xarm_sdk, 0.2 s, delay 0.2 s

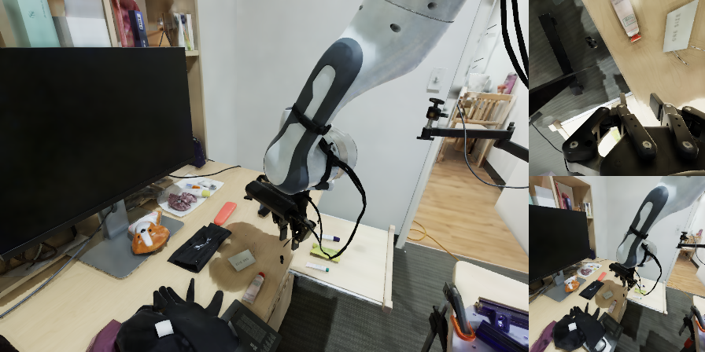R 502 -109 80, -3 1 -100, 96 -28 -3, 40. Camera 267 386 550, 48 -74 -46, -82 -57 5
arm.set_servo_cartesian([501.5, -109.4, 80.2, -178.4, -0.3, 73.5])
arm.set_gripper_position(384)

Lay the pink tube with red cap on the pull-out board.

arm.set_servo_cartesian([511.8, -46.1, 85.4, -180.0, 0.0, 88.7])
arm.set_gripper_position(385)
